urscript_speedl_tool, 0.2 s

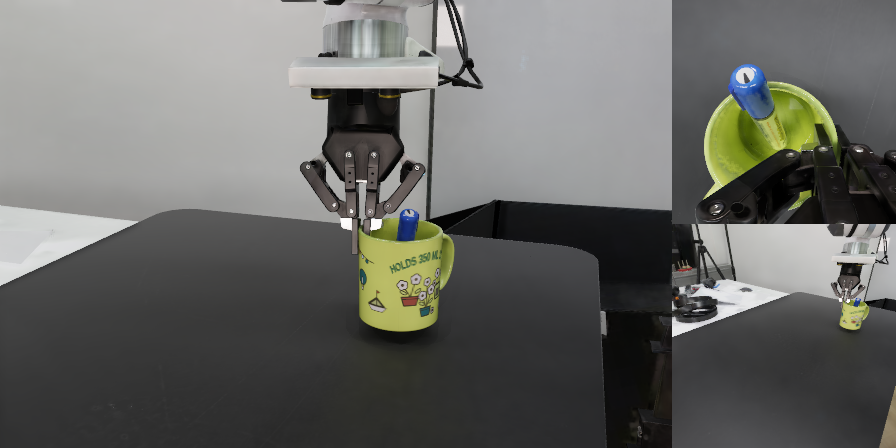R 27 224 679, -2 97 -25, -99 2 14, 8. Camera 316, 0 29 96, 100 0 0

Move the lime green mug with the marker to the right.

speedl(in_tool([-0.003, 0.000, 0.008, -0.01, -0.01, 0.00]), a=5)
rq_move(255)
